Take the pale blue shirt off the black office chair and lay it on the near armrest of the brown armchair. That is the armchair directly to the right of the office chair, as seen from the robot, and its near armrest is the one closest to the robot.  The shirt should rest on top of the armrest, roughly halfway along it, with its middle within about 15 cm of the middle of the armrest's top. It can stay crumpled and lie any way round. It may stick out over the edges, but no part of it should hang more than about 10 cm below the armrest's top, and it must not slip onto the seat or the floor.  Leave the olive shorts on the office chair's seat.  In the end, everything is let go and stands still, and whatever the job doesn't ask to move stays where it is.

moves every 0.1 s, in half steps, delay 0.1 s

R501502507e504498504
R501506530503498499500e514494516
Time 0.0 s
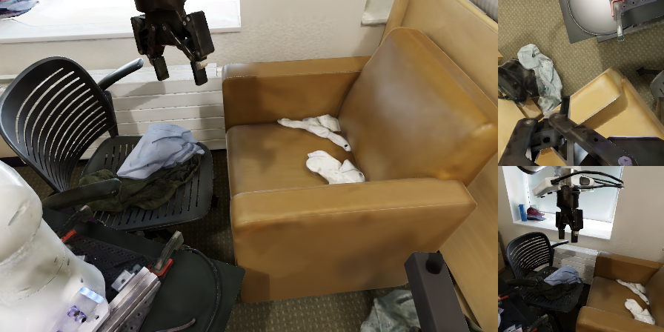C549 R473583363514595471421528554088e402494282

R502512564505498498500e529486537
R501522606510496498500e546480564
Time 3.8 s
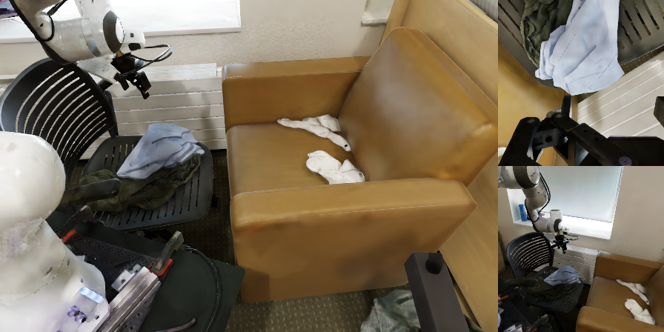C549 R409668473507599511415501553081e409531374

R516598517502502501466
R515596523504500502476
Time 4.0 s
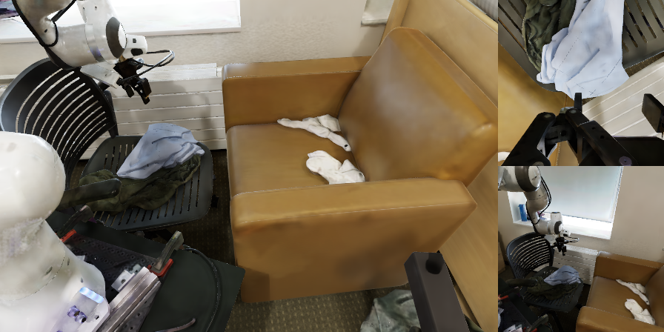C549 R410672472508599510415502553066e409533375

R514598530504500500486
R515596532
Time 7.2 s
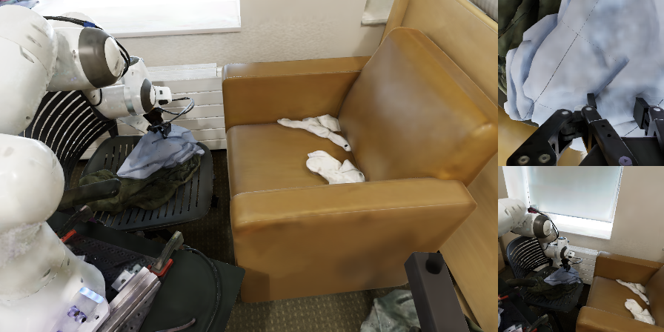C549 R417722480507599511416500554042e413582384

hold
R500500500501500498460
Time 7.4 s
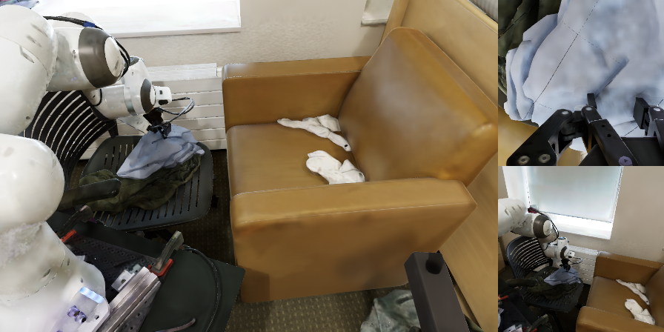C549 R417722480507599511416500554042e413582384

R500500500501500498460
R500500500501500498460
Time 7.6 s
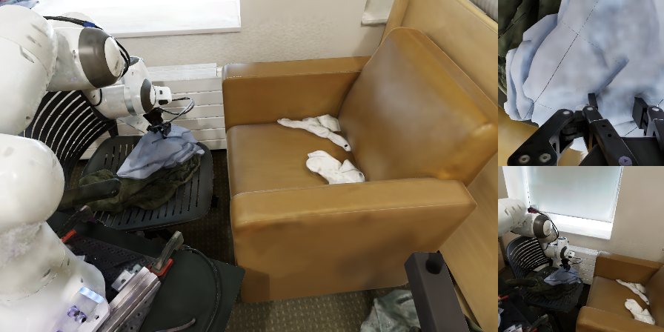C549 R417722480507599511416500554035e413582384

R500500500501500498470
R501500498501500498480
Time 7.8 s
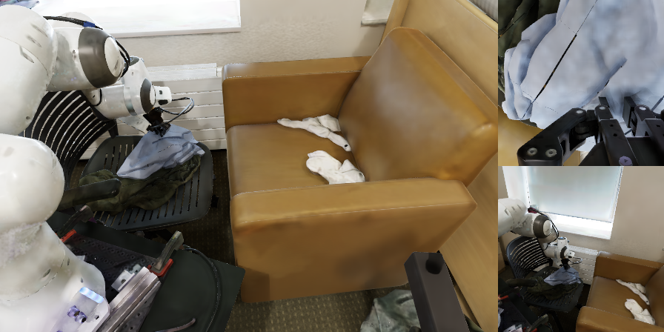C549 R417722480507599511416500554015e413582384

R503500499501502498489
R503500499501502498491
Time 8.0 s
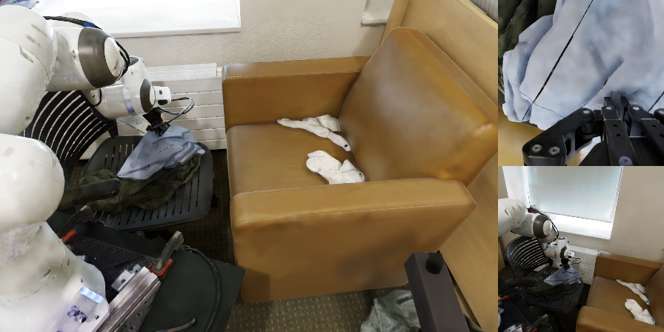C549 R416722480507599511416500554009e413582384

R503500499501502498491
R503500499501502498491
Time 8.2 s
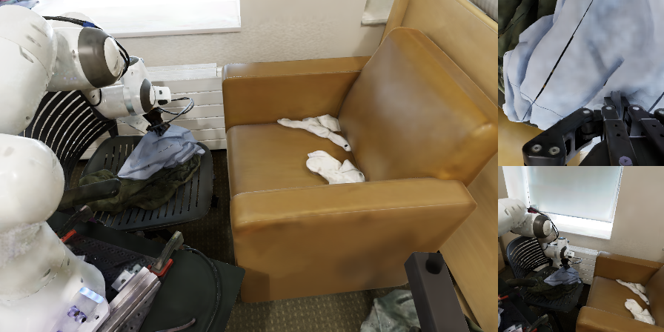C549 R416722480507599511416500554009e413582384

hold
hold
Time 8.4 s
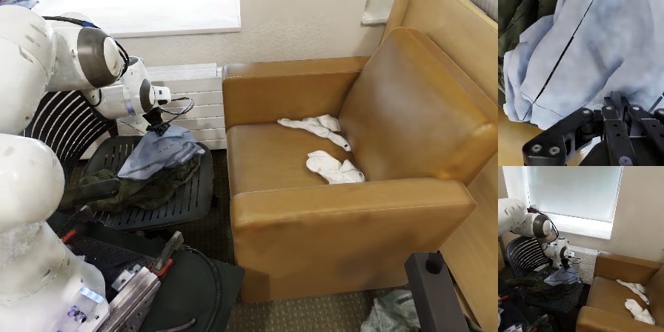C549 R417722480508599511416501554010e413582384

hold
hold
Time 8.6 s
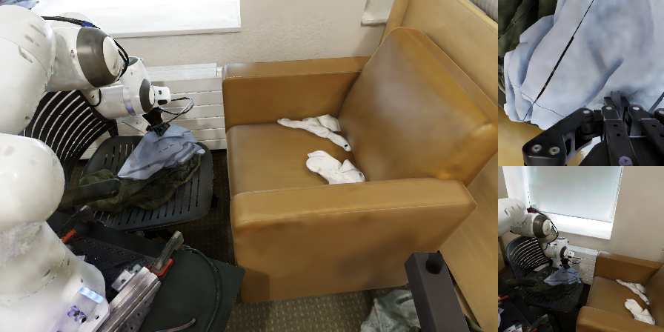C549 R417722480508599511416501554010e413582384

R503474499
R504448497
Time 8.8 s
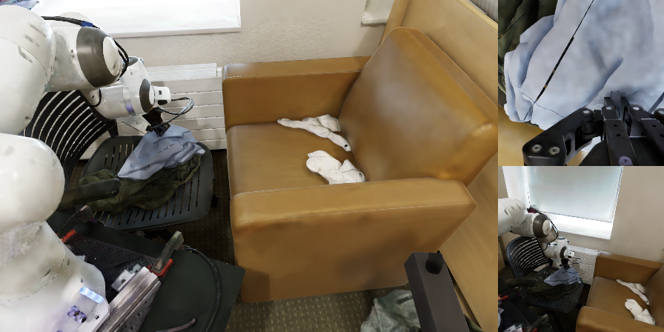C549 R417722480508599511416501554009e413582384

R504410496
R505376494
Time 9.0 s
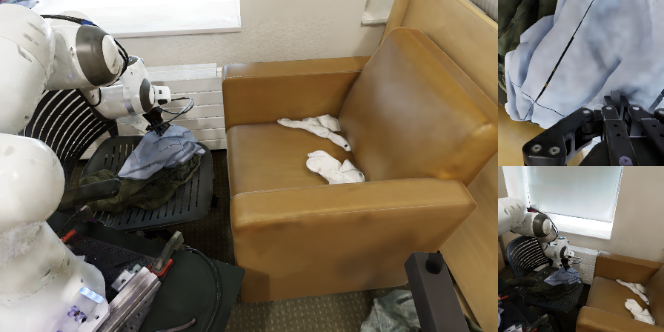C549 R417720481508599512416501554009e413580385

R504348488
R505332482
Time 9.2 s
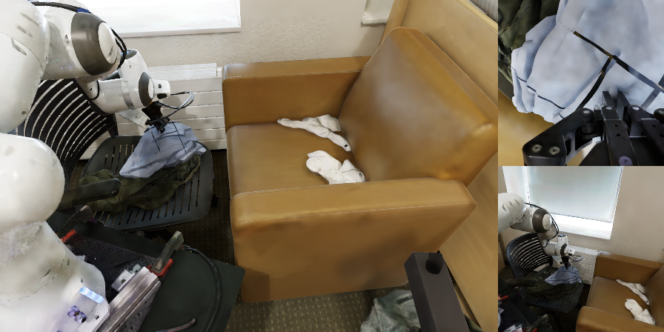C549 R418716482508599512416500555009e413576385

R505326473
R505326464495498502491
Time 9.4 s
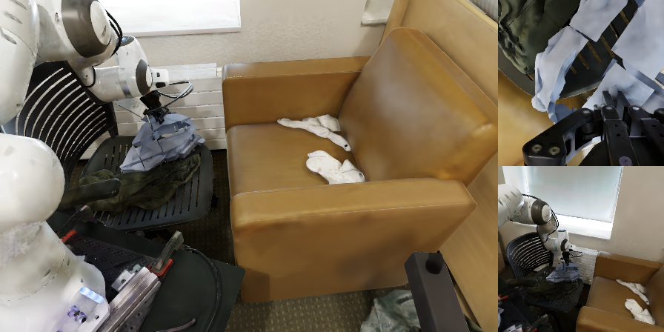C549 R418705483509599513417500555009e413567385

R508328457493496501491
R512330450490496502491
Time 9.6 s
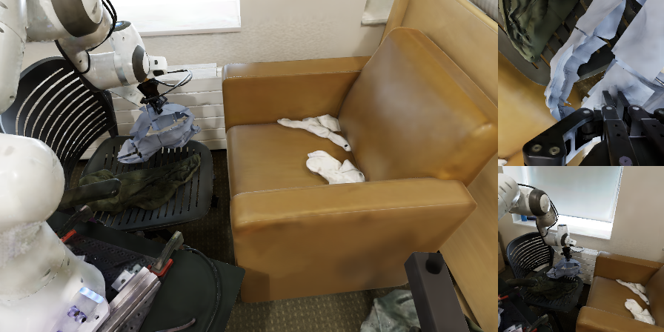C549 R419691484509599515417499556009e413555383

R518332446490496502491
R523332446492494503491
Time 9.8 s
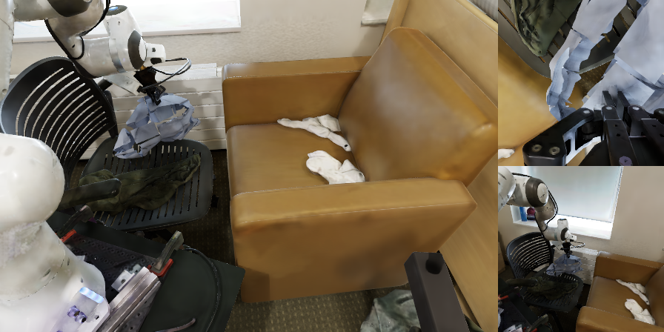C549 R420680482509599514417500556009e413545381

R528334445492492503491
R531336444494492504491
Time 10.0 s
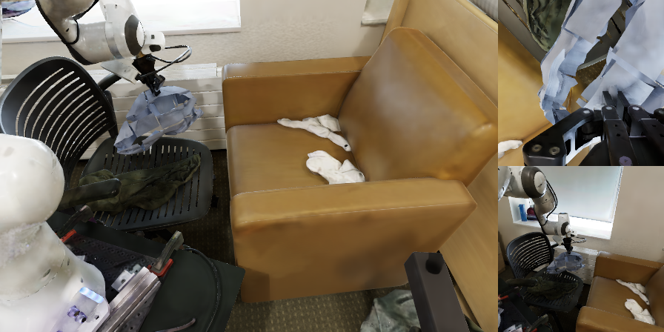C549 R423670481509599513418500557009e414537377

R529338443494492504491
R526342444494492504491
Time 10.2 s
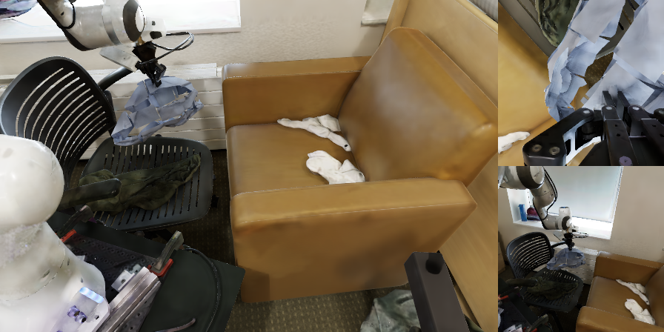C549 R426659479510599513418500557009e416529373

R513384453494492504491
R499424462496492504491
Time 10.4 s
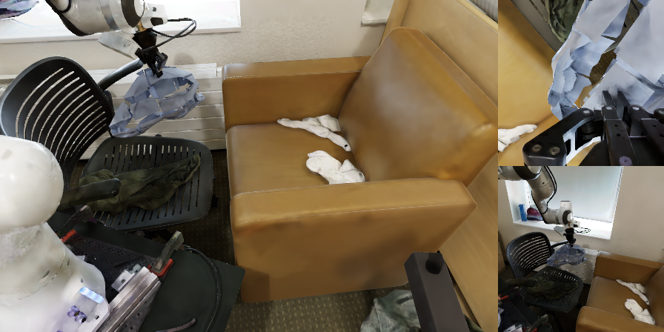C549 R430649476510599513418501557009e417522368

R489462472496492504491
R486482479496492504491
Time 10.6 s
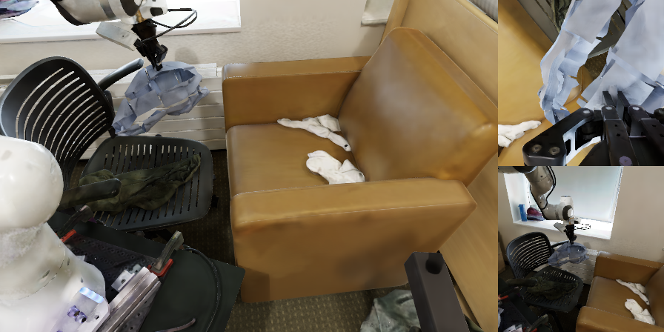C549 R431643474510599512418501557009e417518365

R487488487496492503491
R488484492498492504491
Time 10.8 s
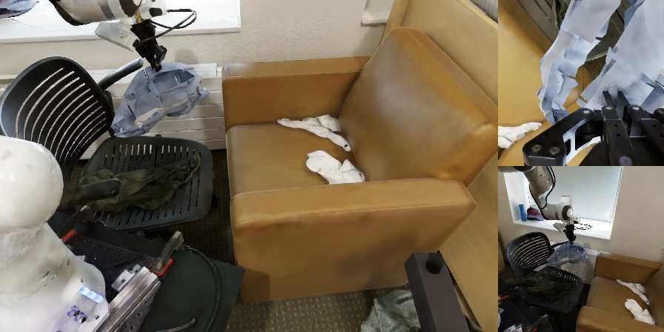C549 R430644473509599512418501557009e417517365

R492482494498494504491
R496482494
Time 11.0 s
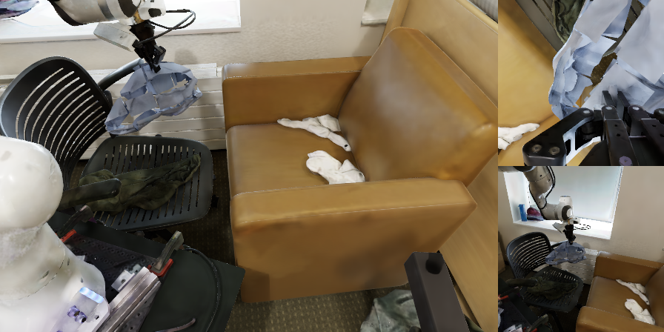C549 R429644473509599512417501555009e417517365

R500486496
R502494496
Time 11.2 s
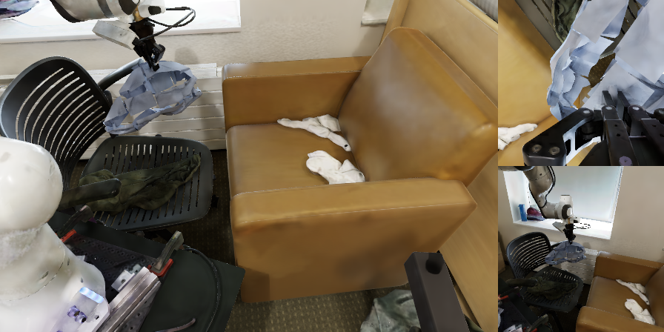C549 R429642472508599511416500554009e418516364

hold
R498506499
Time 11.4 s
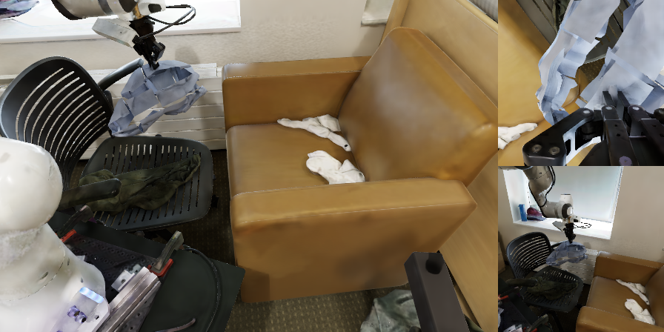C549 R429641472507599511416500554009e418516363

R499506502
R498504504
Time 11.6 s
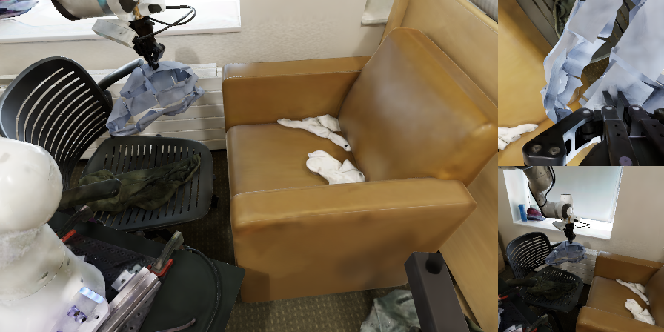C549 R429641471507599511416500554009e418516363

R499502506
R501502507
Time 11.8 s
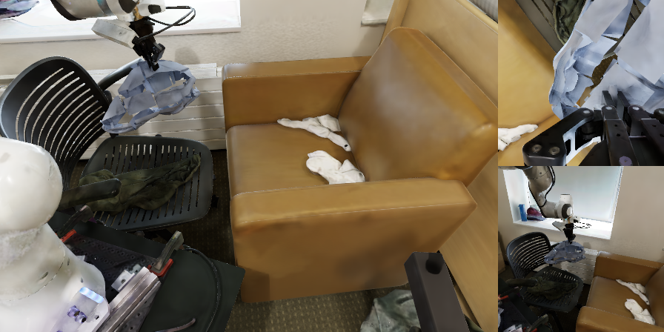C549 R429641471507599511416500554009e418516363

R502502505
R502502505
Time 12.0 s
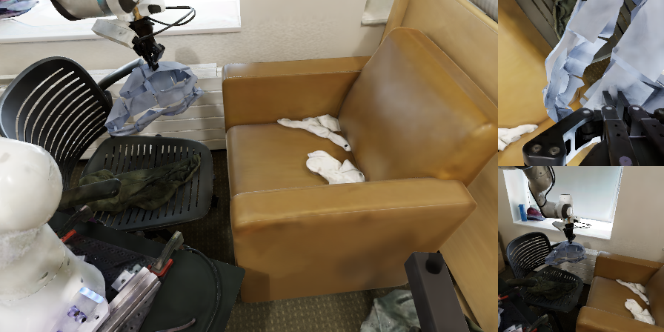C549 R429641471507599511416500554009e418516363

R502502505
R502502505
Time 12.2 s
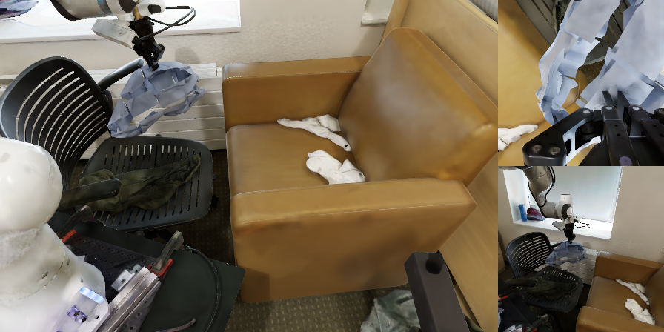C549 R429641471507599511416500554009e418516363

R502502505
R502502505
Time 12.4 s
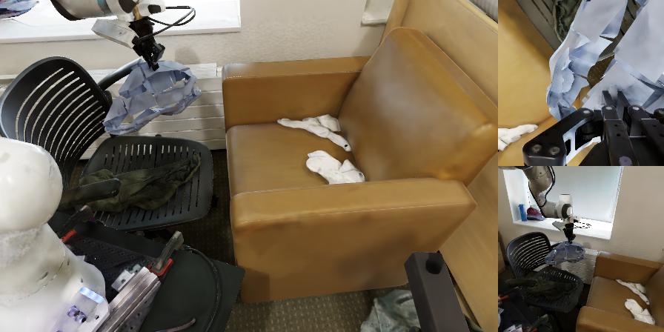C549 R429641471507599511416500554009e418516363

R502502505
R502502505
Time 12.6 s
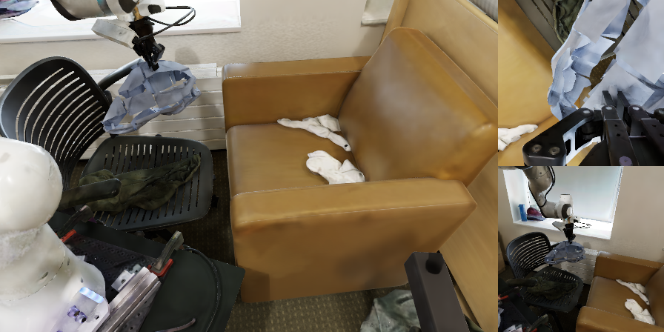C549 R429641471507599511416500554009e418516363

R502502505
R502502505
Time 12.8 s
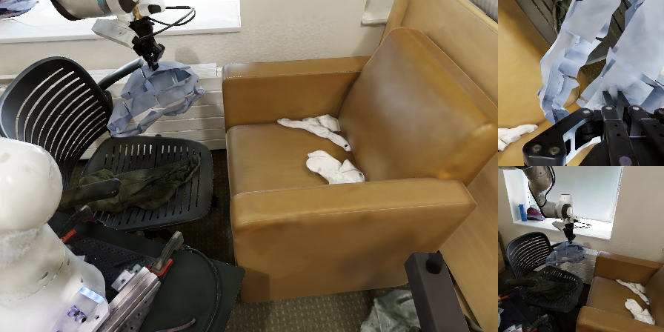C549 R429641471507599511416500554009e418516363

R500502504
R500502504
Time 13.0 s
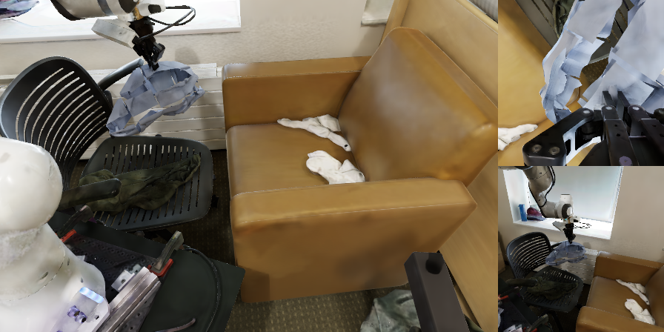C549 R429641472507599511416500554009e418516363

hold
hold
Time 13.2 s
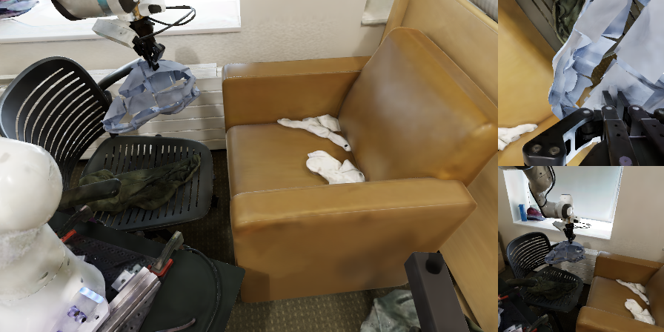C549 R429642472507599511416500554009e418516363

hold
hold
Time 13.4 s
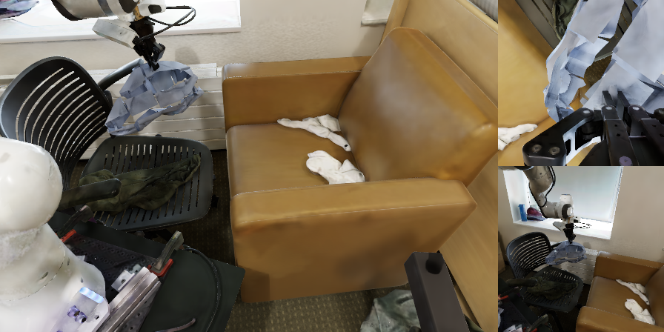C549 R429642472507599511416500554009e418516364

hold
hold
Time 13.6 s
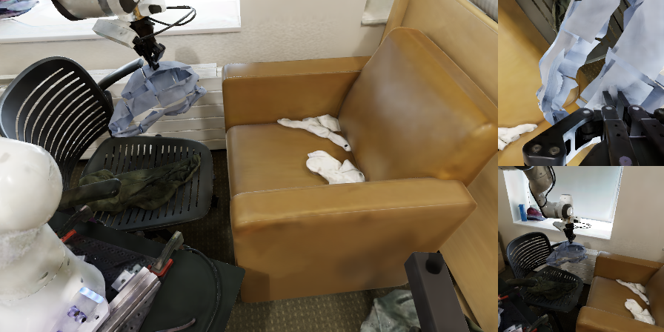C549 R429642472507599511416500554009e418516364

hold
hold
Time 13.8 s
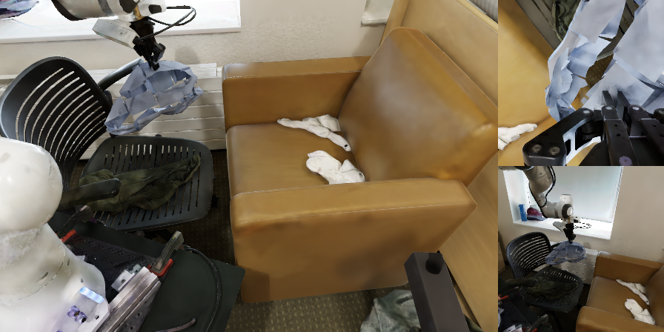C549 R429642472507599511416500554009e418516364

hold
hold
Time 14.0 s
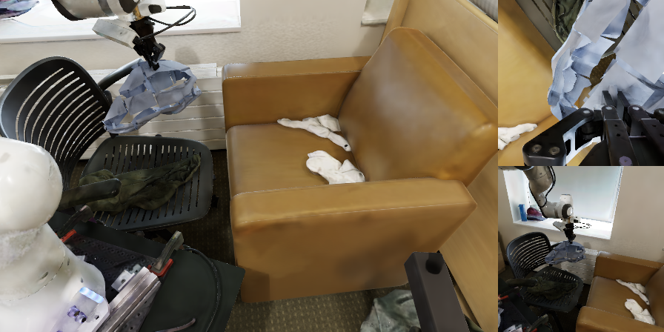C549 R429642472507599511416500554009e418516364

hold
hold
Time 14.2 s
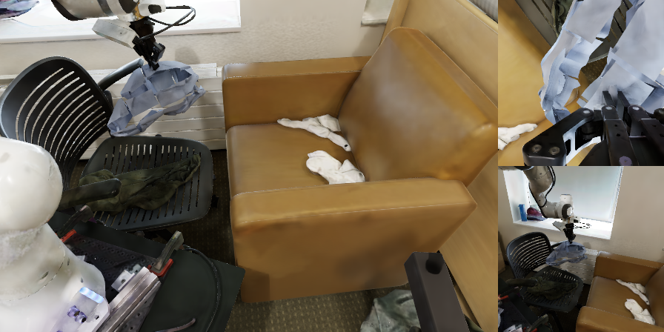C549 R429642472507599511416500554009e418516364

hold
hold
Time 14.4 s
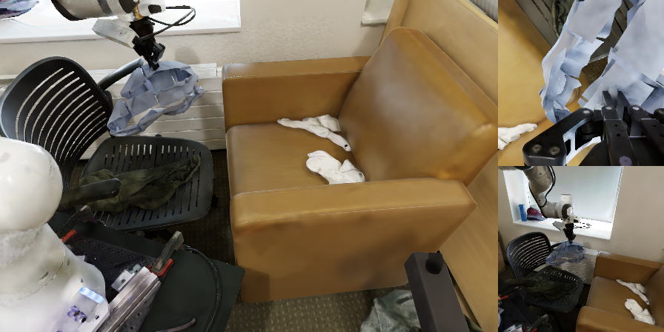C549 R429642472507599511416500554009e418516364

hold
hold
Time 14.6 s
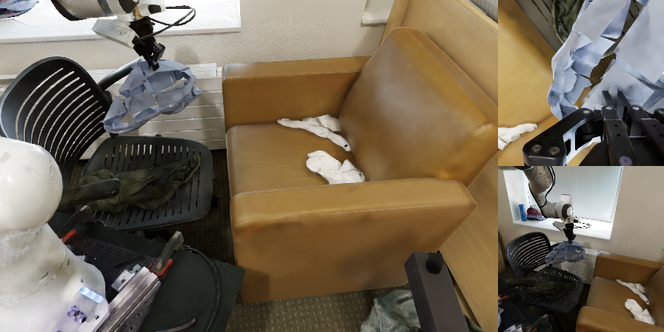C549 R429642472507599511416500554009e418516364

hold
hold
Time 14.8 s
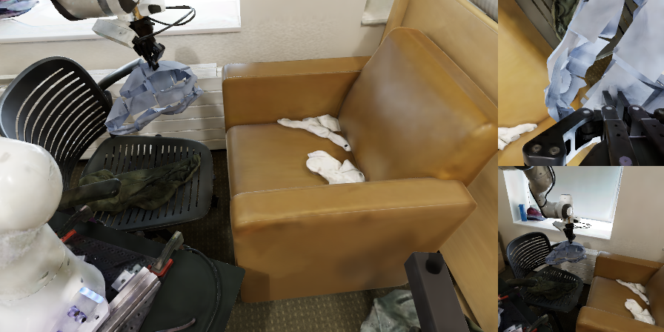C549 R429642472507599511416500554009e418516364

hold
hold
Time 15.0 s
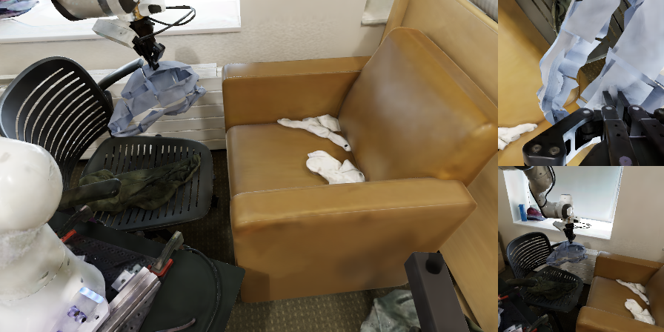C549 R429642472507599511416500554009e418516364

hold
hold
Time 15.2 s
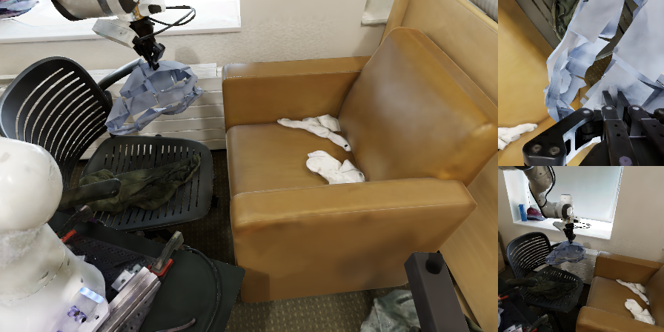C549 R429642472507599511416500554009e418516364

hold
hold
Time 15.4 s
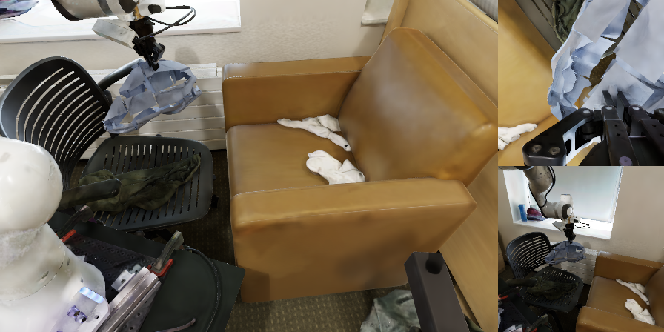C549 R429642472507599511416500554009e418516364

hold
hold
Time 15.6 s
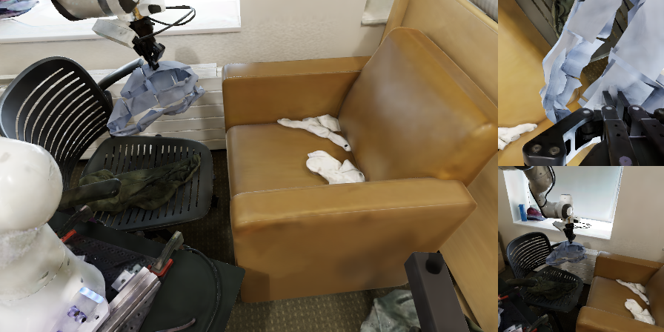C549 R429642472507599511416500554009e418516364

hold
hold
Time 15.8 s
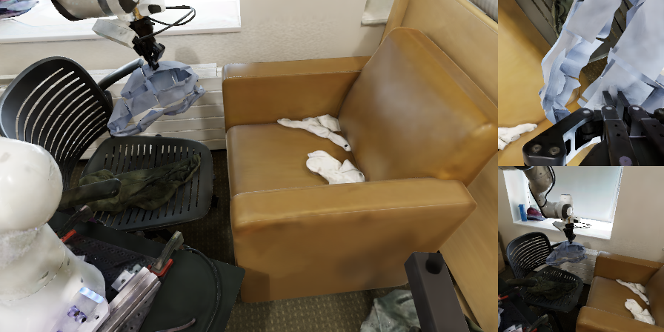C549 R429642472507599511416500554009e418516364

hold
hold
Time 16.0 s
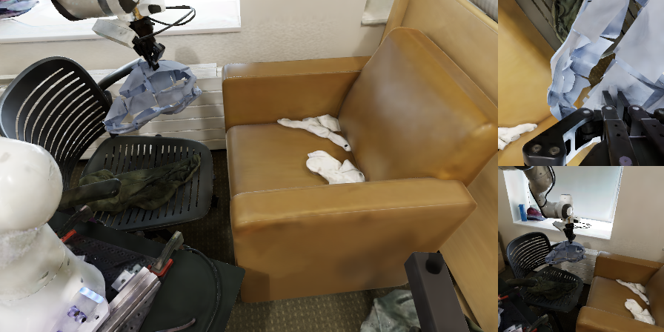C549 R429642472507599511416500554009e418516364

R517488475500508500491
R534478454500514500491
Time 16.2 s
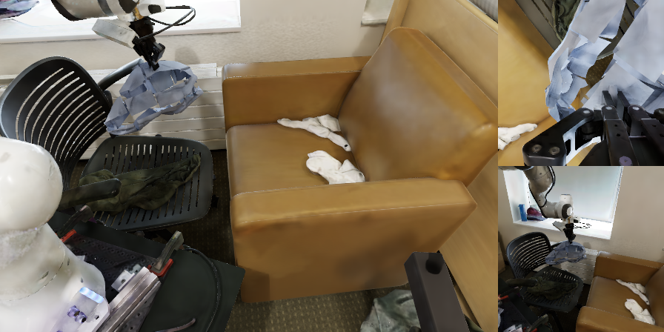C549 R429642472507599511416500555009e418516363

R540472444500518500491
R545458429502520501491
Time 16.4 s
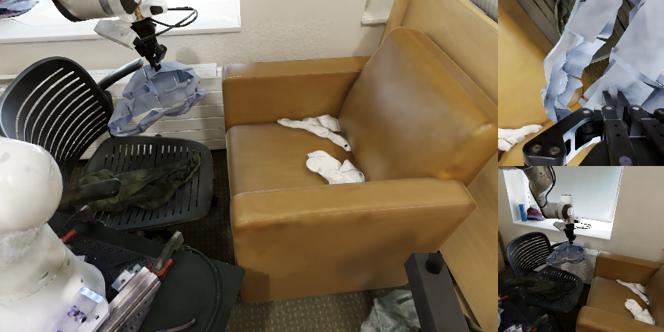C549 R431642470508599510418501558009e418515363

R545450420501524503491
R545446411503526504491
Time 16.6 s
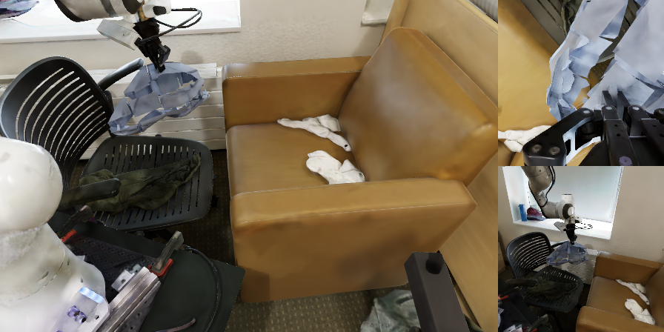C549 R435640467509599510421501562009e419513360

R533454425502520505491
R534456423502520505491
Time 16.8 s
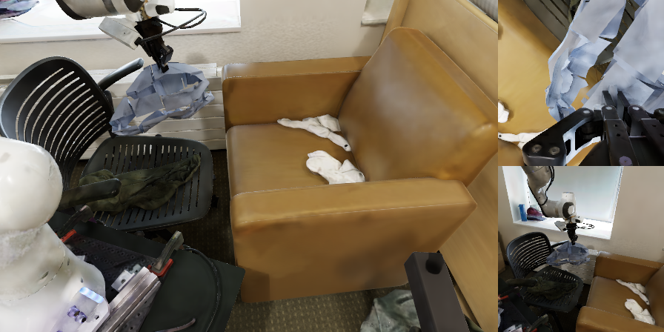C549 R439637462510599509425501566009e419509356

R538456421503522504491
R543454414503524504491
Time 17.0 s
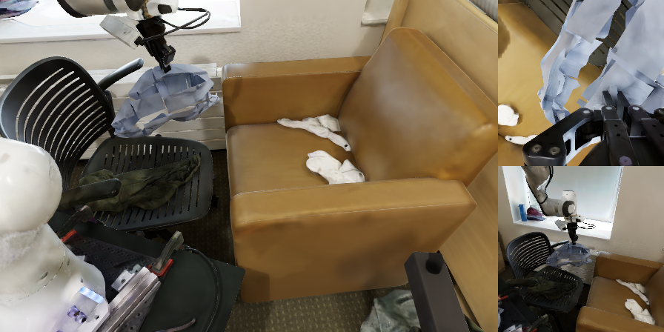C549 R442634457509599509429500570009e420506353

R533460429503518504491
R534458428503520504491
